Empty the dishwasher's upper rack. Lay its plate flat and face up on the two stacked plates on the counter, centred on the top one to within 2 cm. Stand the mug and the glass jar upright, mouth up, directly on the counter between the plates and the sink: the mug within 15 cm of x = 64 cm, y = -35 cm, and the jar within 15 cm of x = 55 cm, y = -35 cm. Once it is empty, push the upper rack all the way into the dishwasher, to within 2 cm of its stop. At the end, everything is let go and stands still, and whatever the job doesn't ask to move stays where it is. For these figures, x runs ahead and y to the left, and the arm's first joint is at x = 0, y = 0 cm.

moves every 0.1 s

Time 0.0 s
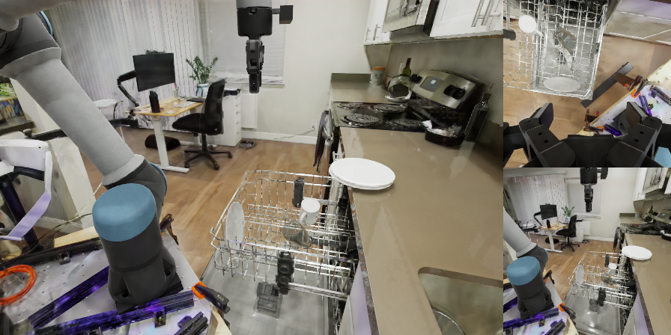C526 R504522401502600500491500400085

R498508504500496500460
R496517507501492501460
R491540517501481502460
R486562526502472503490
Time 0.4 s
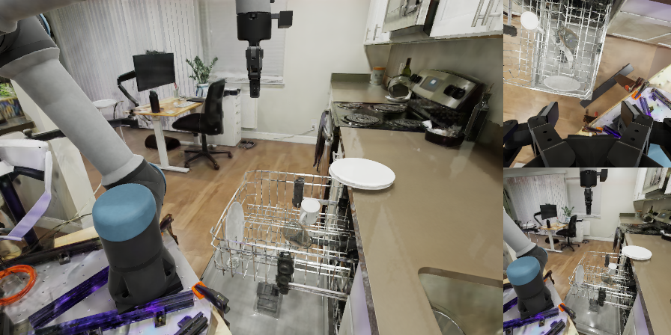C526 R503526402502600501498501400066

R482581534502463504465
R479594539503458505480
R477601542503454505493
R476605544504453505493
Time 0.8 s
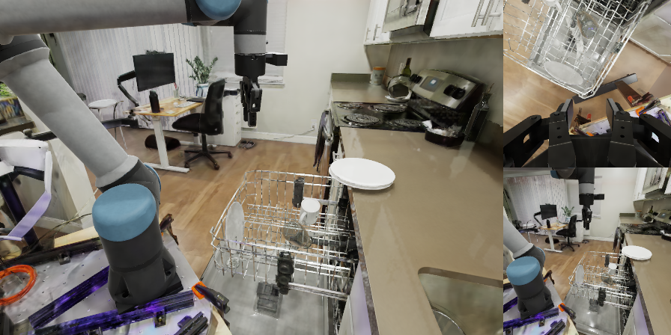C526 R499546411498600503531503405039

R474608545504452505500
R473610545504452505500
R473610545504454505500
R473610545504456505500
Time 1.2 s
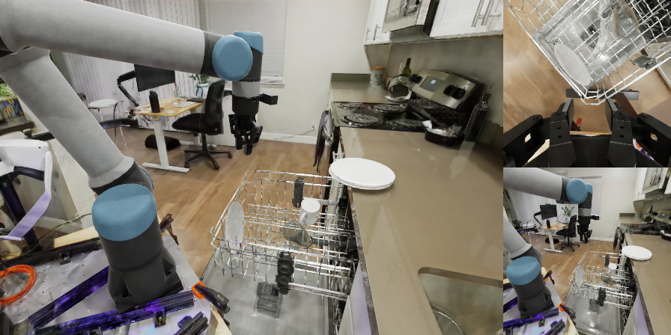C526 R494571422493600505565508424038

R473609544504458505500
R473608544504459505500
R473607542504461505500
R473607540504463505500
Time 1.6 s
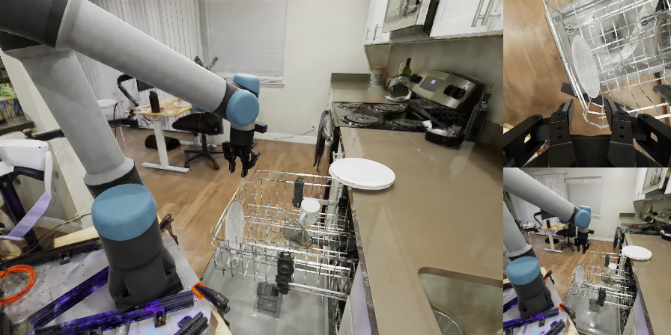C526 R489597433488599505586513451038

R474603533504470504500
R476599526503476503500
R480581516502485502500
R483564509501491501500
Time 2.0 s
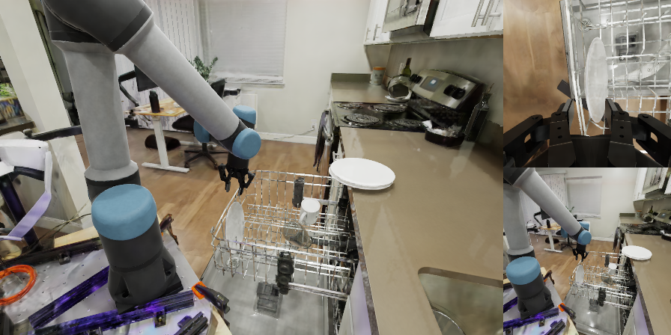C526 R484620440485599505594516470038

R487543504500495501500
R491526501
R493515500
R495508499
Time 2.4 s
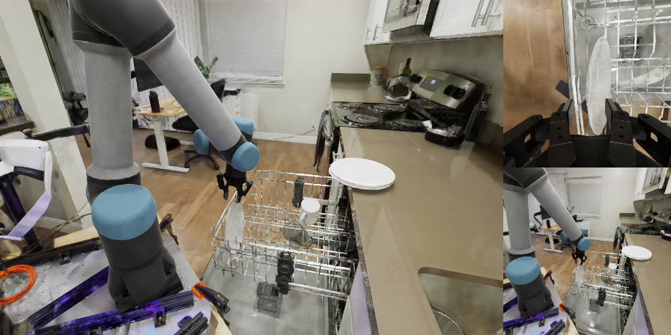C526 R482627441485599505595516473038

R496505498
R496503498
R497503498
R497502499
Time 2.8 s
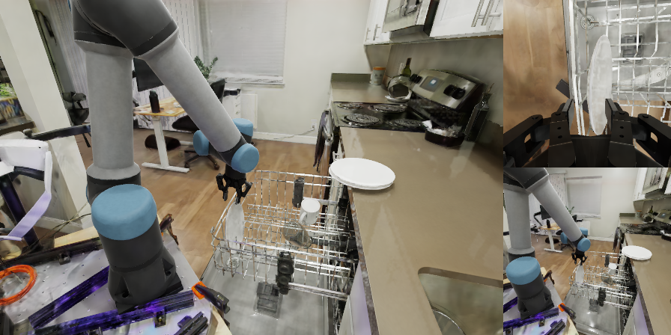C526 R482628441484599504595516473038

hold
hold
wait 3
R500505500
R499511500
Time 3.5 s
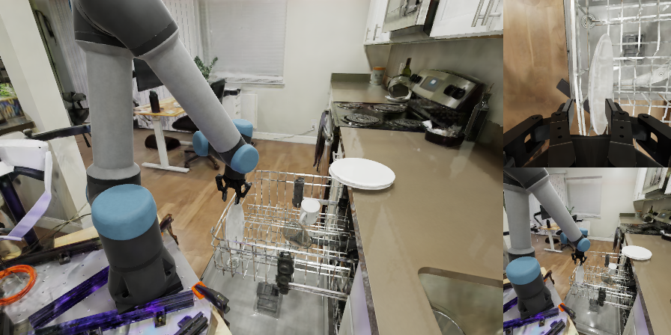C526 R481629441484599504595517474038

R497523500
R495534501
R495536501
R495535501
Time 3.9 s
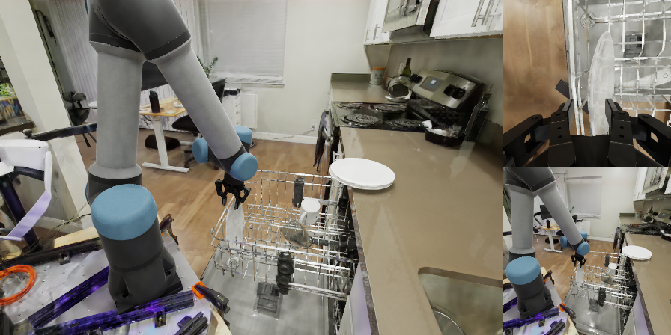C526 R480635441484599504595517474038

R496525500
R497516500
R498509500
R499504500
